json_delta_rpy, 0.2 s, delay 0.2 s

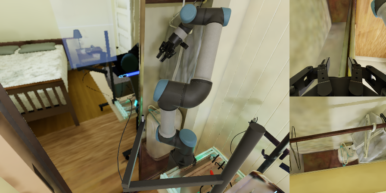R 308 74 748, 14 60 -78, -98 -1 -19, 42. Camera -454 484 1039, 77 -30 -56, -37 -93 0

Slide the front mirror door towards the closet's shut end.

{"arm": {"position": {"x": -4.7, "y": 13.2, "z": -0.3}}}
